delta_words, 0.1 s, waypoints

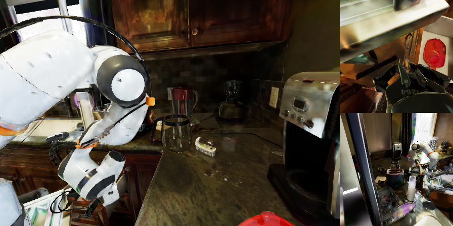R -408 590 484, -53 85 1, -7 -6 100, 18. Camera 733, -2 27 96, 100 6 0

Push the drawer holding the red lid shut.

R right 5 down 9 away 83 tipaway 14 close 1
